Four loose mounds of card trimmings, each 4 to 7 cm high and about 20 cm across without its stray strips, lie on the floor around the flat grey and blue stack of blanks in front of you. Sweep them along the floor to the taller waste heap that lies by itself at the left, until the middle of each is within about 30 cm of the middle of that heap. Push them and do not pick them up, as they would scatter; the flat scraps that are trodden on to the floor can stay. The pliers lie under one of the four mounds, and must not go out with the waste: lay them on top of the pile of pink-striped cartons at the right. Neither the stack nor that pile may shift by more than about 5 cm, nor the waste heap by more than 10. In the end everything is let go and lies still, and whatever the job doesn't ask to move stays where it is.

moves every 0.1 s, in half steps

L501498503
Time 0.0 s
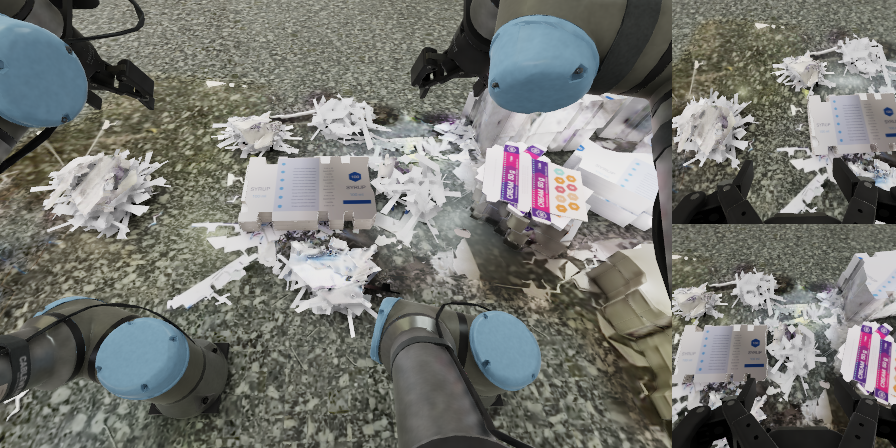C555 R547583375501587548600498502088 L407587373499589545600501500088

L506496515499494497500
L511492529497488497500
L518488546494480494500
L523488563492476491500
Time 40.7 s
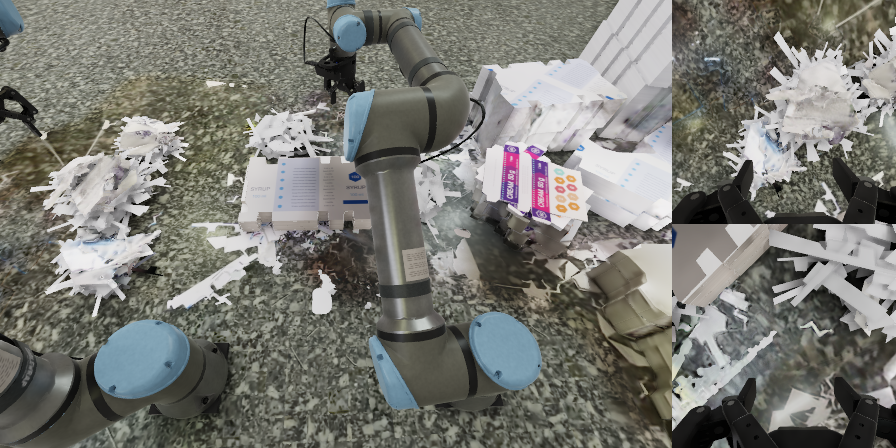C555 R507666481503599489419509557088 L327621381500600499548501588088

R593490461490452505500
R592492457488452504500
R590494452490452505500
R587494447489454507500
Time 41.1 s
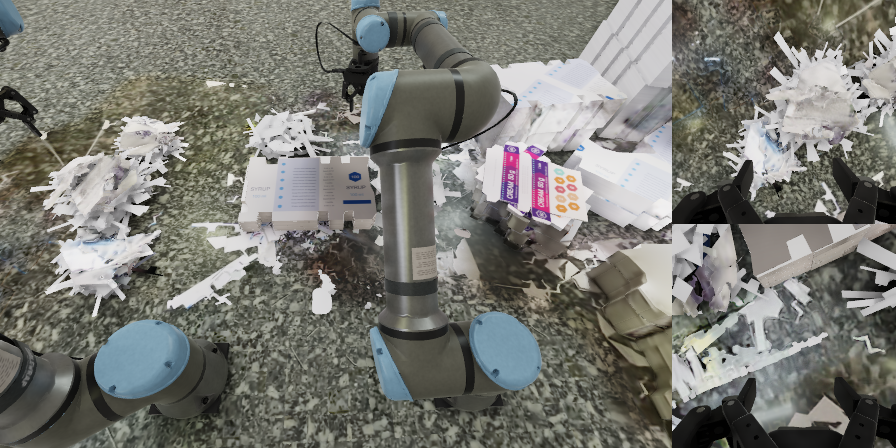C555 R524666472505598482405510529088 L327621381500600499548501588088

R582494445489456509500
R575494445489458509500
R569498445491460508500
R561496449493464508500
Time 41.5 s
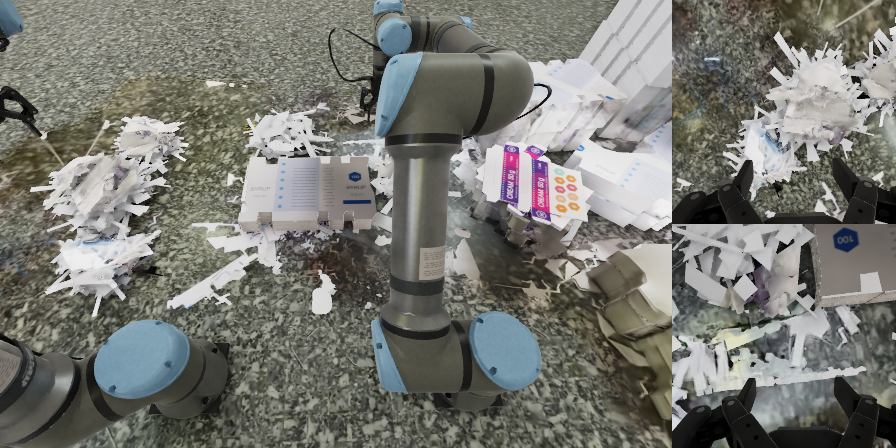C555 R538666462505597476400505502088 L327621381500600499548501588088

R554498452493468508500
R544498458494472506500
R535498463494478504500
R526496473497484503500
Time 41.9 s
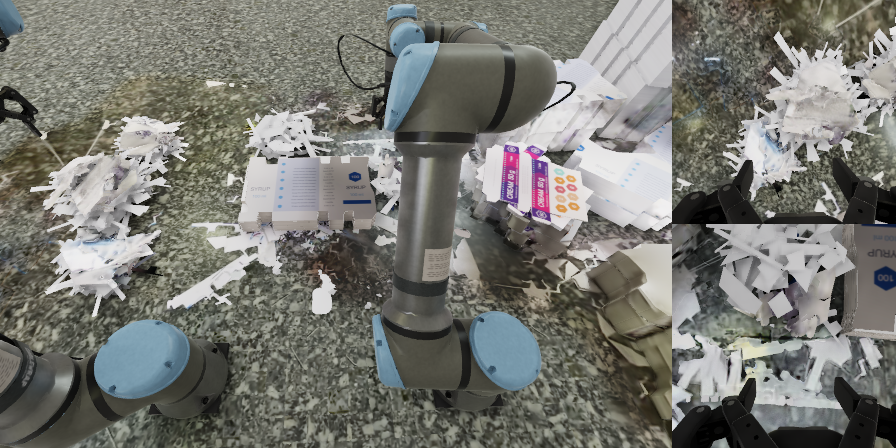C555 R545666454505596473401501485088 L327621381500600499548501588088

R516496484499490504500
R506496494
hold
R501496503
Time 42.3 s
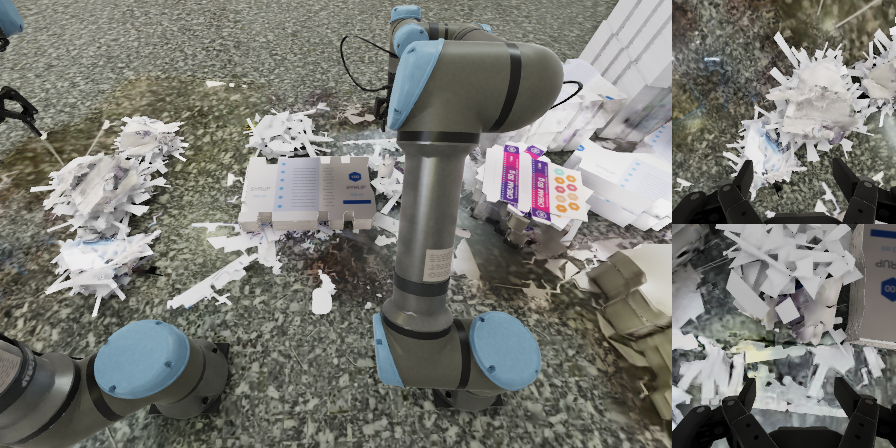C555 R547666453505596473402500482088 L327621381500600499548501588088

R501496503
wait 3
L504500508
L510502527500496500500
L522504554502494501500
L536510583500490500500
L550512609500490500500
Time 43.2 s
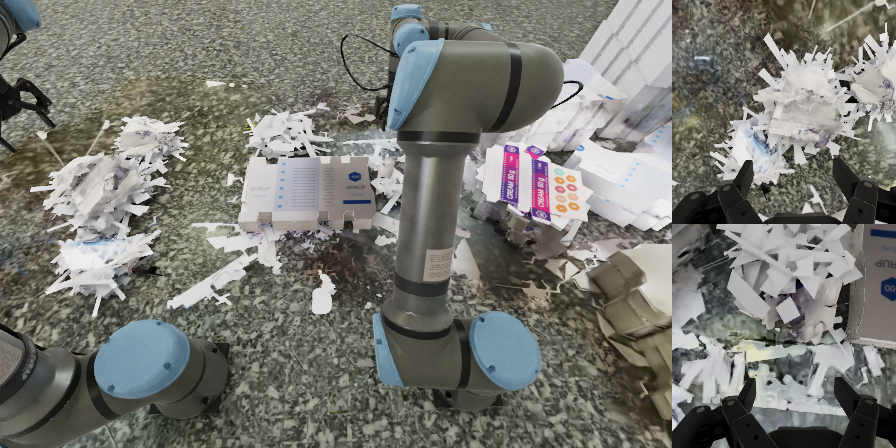C555 R547665453505596473402500482088 L332621392499600500544500590088

L566516631500486500500
L586522647500484500500
L607528660500482500500
L631534670500482500500
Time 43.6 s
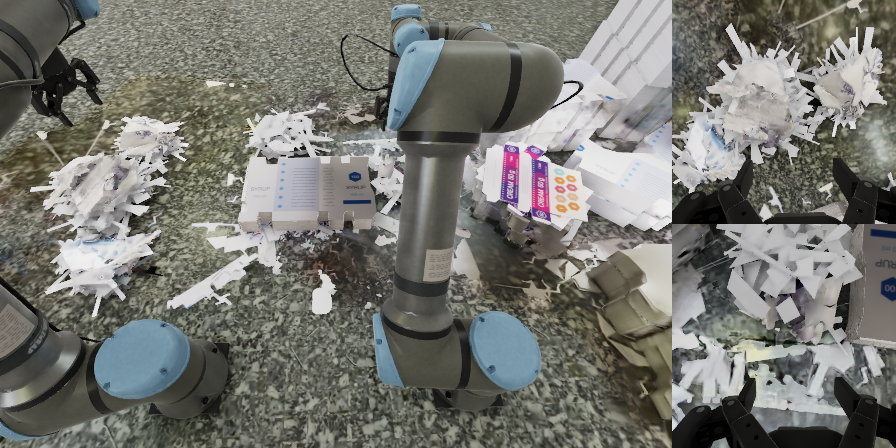C555 R547665453505596473402500482088 L348625419499600500535500594088

L654538671500480500500
L675544670500478500500
L696550664500476500500
L715558653500476500500
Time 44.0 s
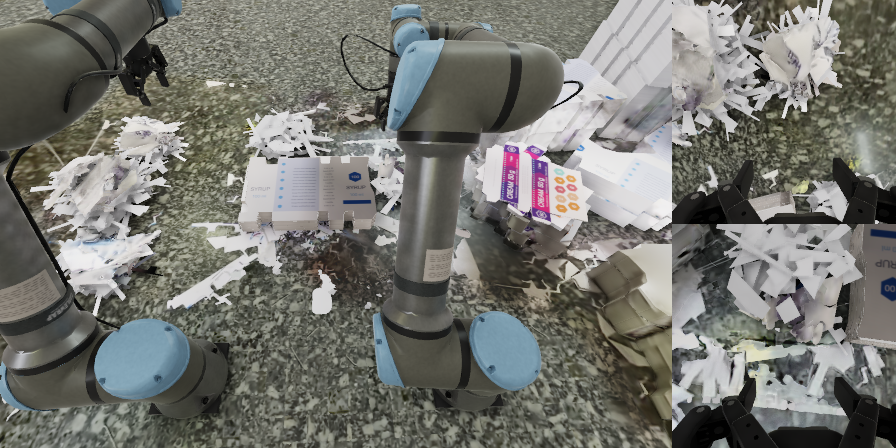C555 R547665453505596473402500482088 L381633450499600500521500598088

L732562638500478500500
L743566619500478500500
L747568599500478500500
L748570578501478498500
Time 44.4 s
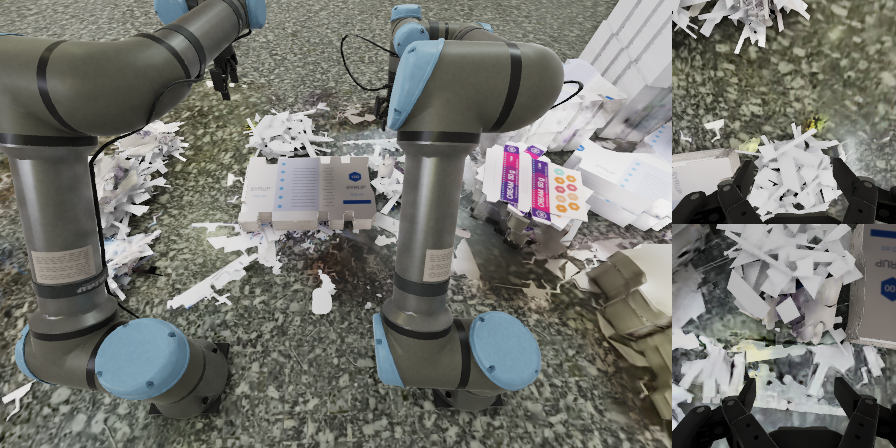C555 R547665453505596473402500482088 L425644471499600500507500600088

L742570557501480498500
L733568540500482500500
L718566524498482499500
L695562510498484499500
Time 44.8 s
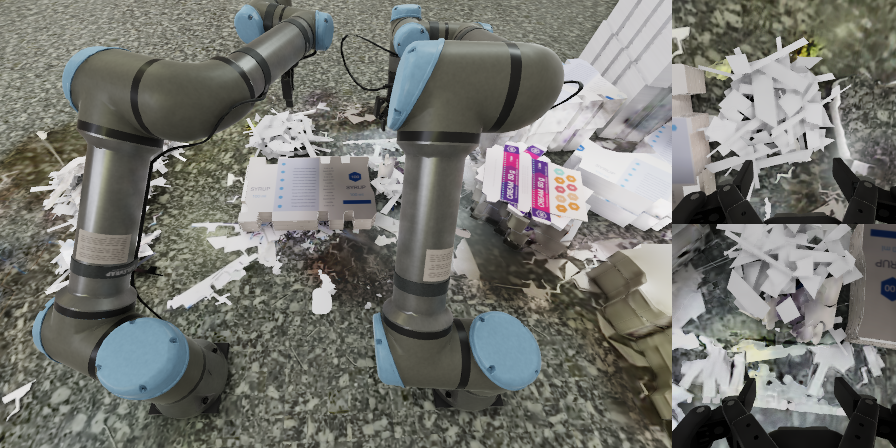C555 R547665453505596473402500482088 L467656478500600500495500600088

L667554499498486499500
L635544492500490500500
L602534492500492500500
L561524495
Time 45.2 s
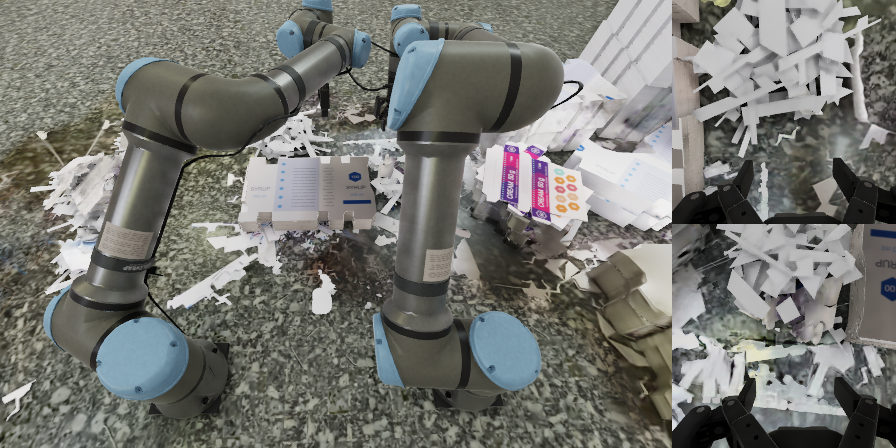C555 R547665453505596473402500482088 L490663477500600500488500599088

L528512499
L507506498
L503504499
L503504499
L501504498
L501504498
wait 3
R503512499504500499500 L502510501
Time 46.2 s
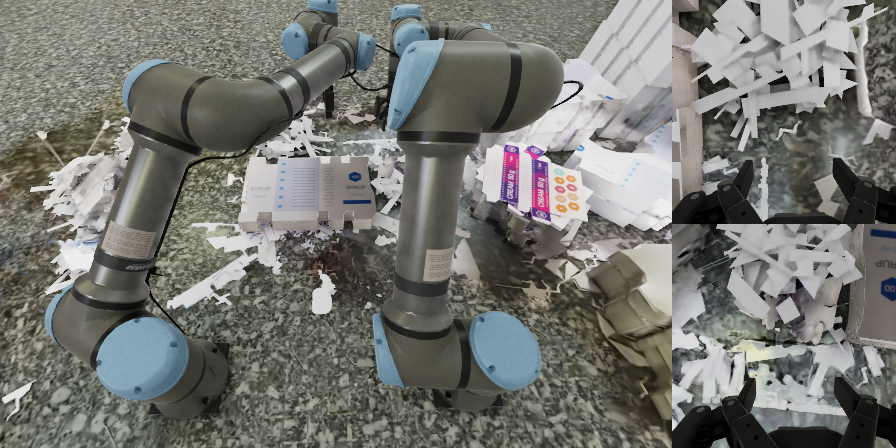C555 R547666453505596473402500482088 L492664477500600500488500599088

R504524499508500501500 L501520503
R504534499512500502500 L501528503
R504534501512502502500 L499528502
R504534501512502502500 L499526502
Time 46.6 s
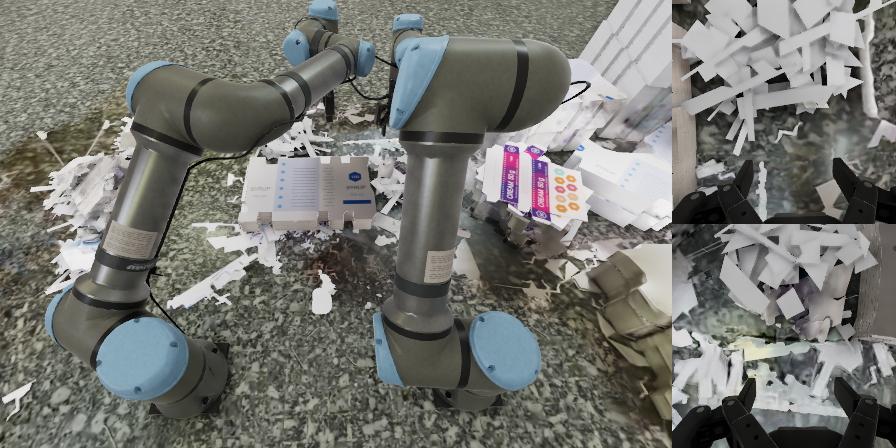C555 R548671453504598480402500483088 L492669477500600500488500599088

R506532500510502501500 L499526502
R506534500509500503500 L499526502
R504526499508500503500 L499522502
R503526497510500501500 L499522502
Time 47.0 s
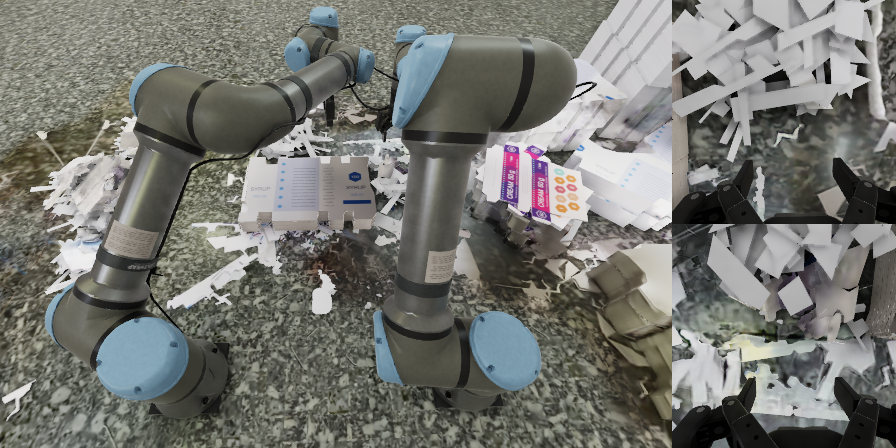C555 R549676453502599486401500483088 L493673477500600500488500599088

R505526491512500502500 L499526502
R506532489514500503500 L499530504
R508530490514502503500 L499532504
R506530489514502503500 L499532504
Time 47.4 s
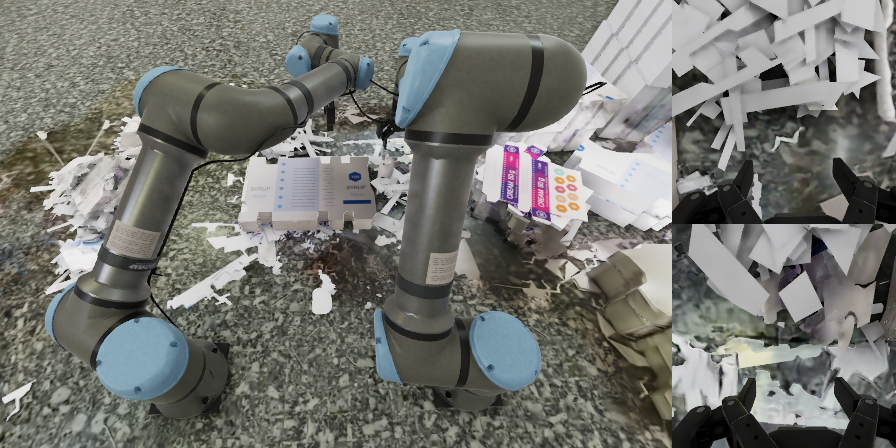C555 R550682451501600495401500484088 L493678478500600500488500599088

R508530488512502502500 L499530504
R505524491510500501500 L497524503
R505514485 L491524501
R503504478 L487526500
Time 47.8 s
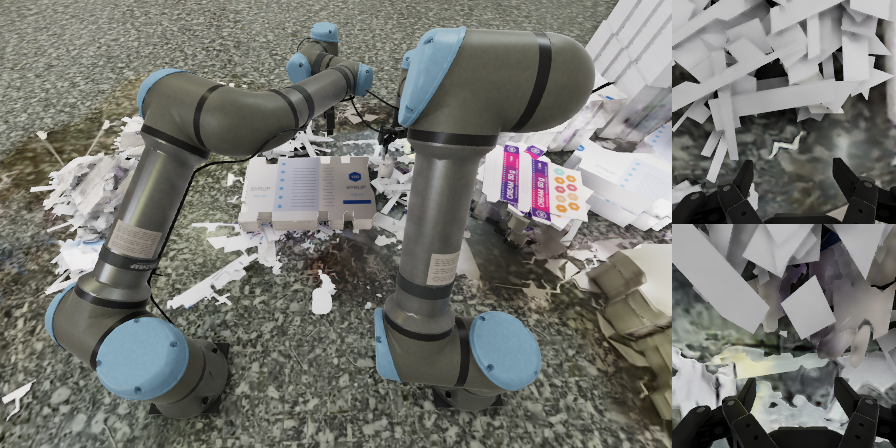C555 R551685449500600500401500484088 L492683478500600500488500599088

R504502470 L485530501
R503502472 L483530501
R503502472 L482530503
R504500476 L475520498
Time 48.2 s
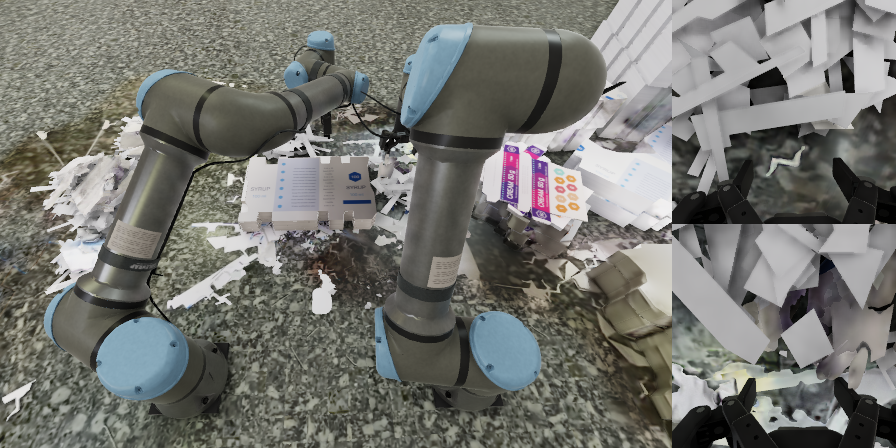C555 R551685444500600500401500484088 L490688478500600500488500599088

R503500478 L470508494
R504500480 L465500491
R503502480 L468490494
R502502482 L468492494
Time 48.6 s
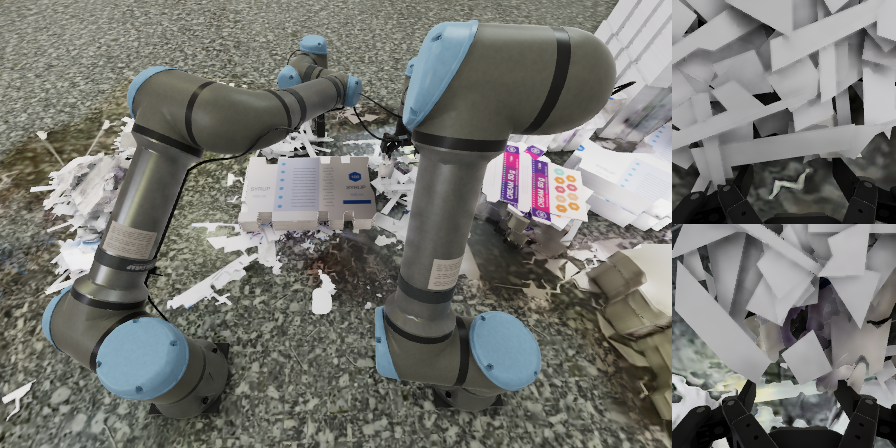C555 R552685440500600500401500484088 L484690476500600499488501599088

R502502482 L468492494
R504502482 L468492494
R504502482 L472492495
R502502482 L471492499
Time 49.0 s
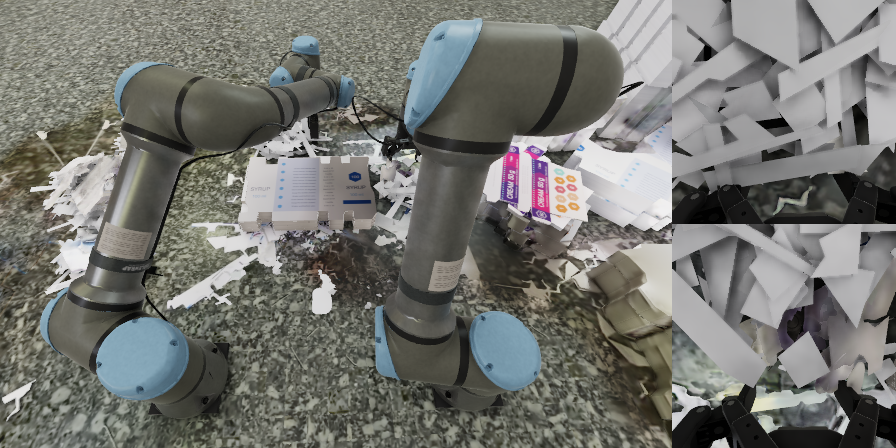C555 R553685437500600500401500484088 L479690475500600499488501599088

R502500482 L468492500500496500500
R503500480 L466492501
R504502480 L466492501500494500500
R503502480 L466494501
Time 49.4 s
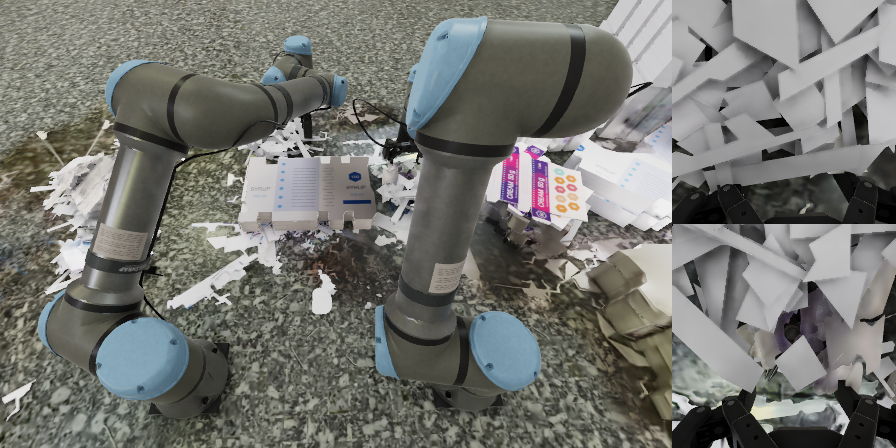C555 R553685434500600500401500484088 L473690475499600499485501599088

R503502480 L466494501503494499500
R503500480 L466492501
R504502482 L470492501503496499500
R504502482 L472492503500494500500
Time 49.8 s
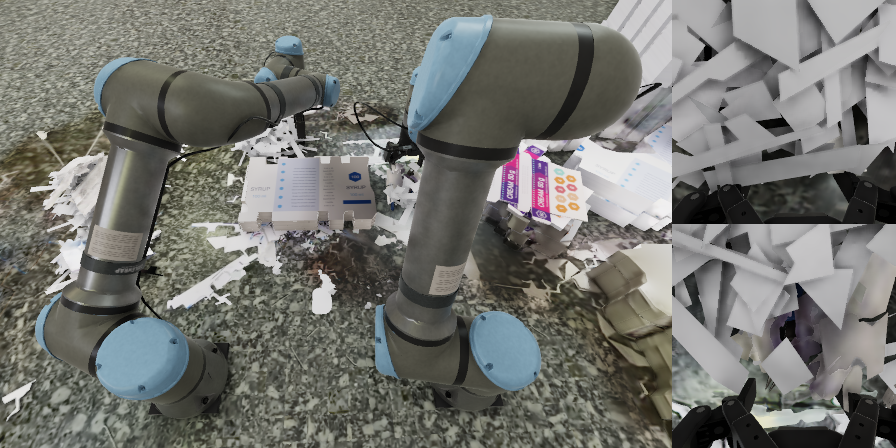C555 R554685430500600500401500484088 L467690475500600500483500599088

R504502480500502500500 L469494504500490500500
R505502478 L466492506500488500500
R504502480 L465494505500490500500
R504502480500502500500 L466492506502490501500
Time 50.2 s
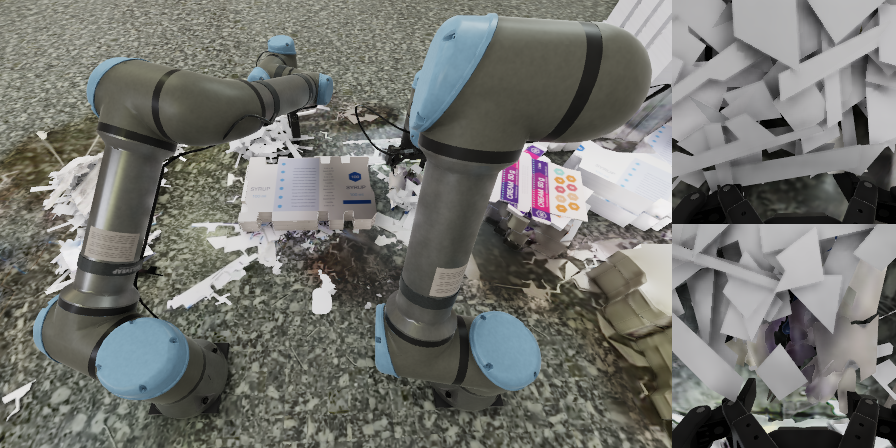C555 R555685427500600500401500485088 L462690475500600499476501597088

R504500480 L465494505502490501500
R505500478500504500500 L465494503503490499500
R504502482 L469494504501492498500
R506502483500504500500 L472492503501492498500
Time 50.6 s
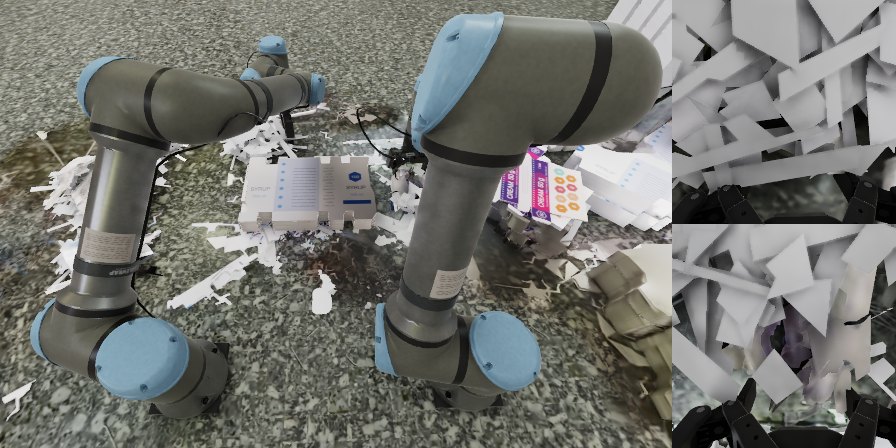C555 R556685423500600500401500487088 L456690476500600499471501596088

R508502482500506500500 L470492503500490500500
R511500480500508500500 L466494499500490500500
R509502480500508500500 L466492501502490501500
R509502480500506500500 L464492501502490501500
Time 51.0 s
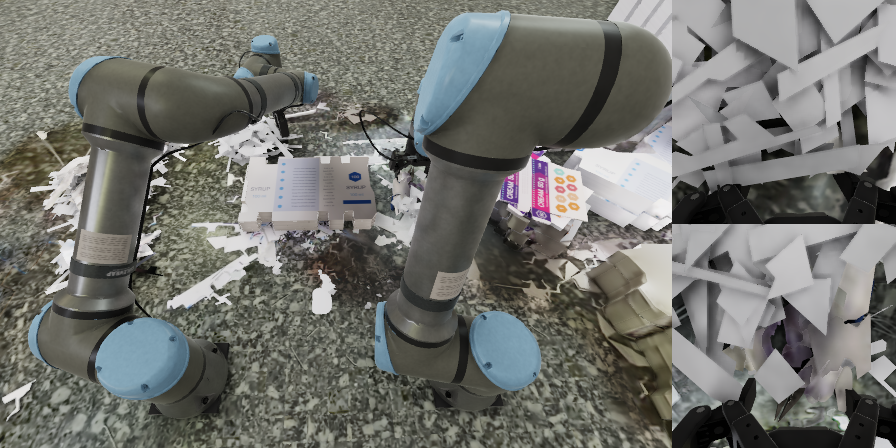C555 R557685420500600500400500491088 L450690475500600499465501594088

R509502480500506500500 L464494501502490501500
R509502480500506500500 L464494501500490500500
R508502484500506500500 L470494501500492500500
R508502482500508500500 L471492499500492500500
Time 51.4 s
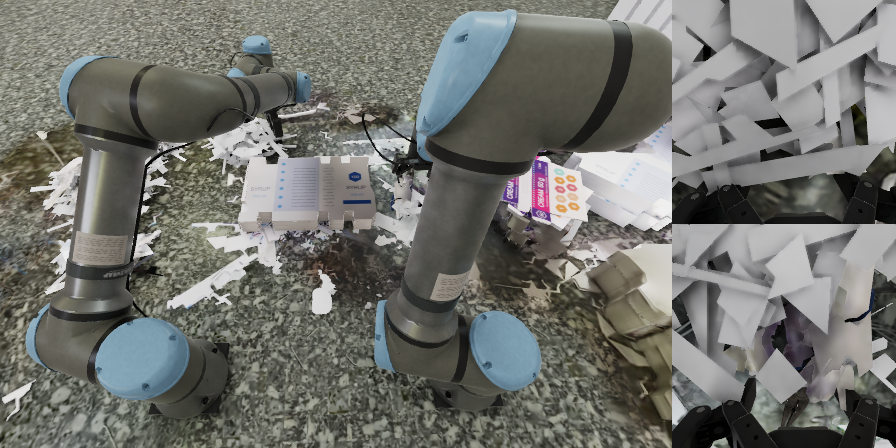C555 R559685417500600500400500494088 L444690475499600499460501592088

R511500480500510500500 L471492499503492499500
R511502478500510500500 L465492497503490499500
R513502479500510500500 L465492497503490499500
R513502479500510500500 L465492497500490500500
